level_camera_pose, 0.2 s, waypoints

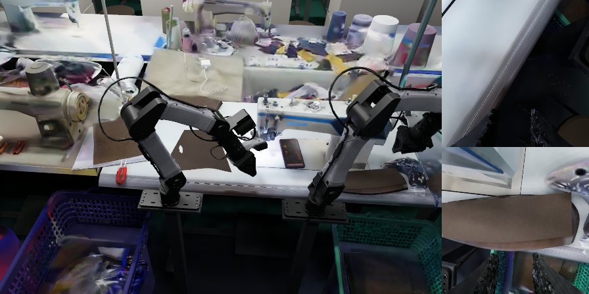R 587 814 884, -19 93 30, 98 19 3, 29. L 105 905 871, 51 86 -7, 43 -33 -84, 28. Camera 986, 0 67 74, 100 0 0
R647704471481593530598519503029 L526726468551586493543467416028

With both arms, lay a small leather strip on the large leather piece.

R650706469478593529598521505028 L539720474558581506541477412028
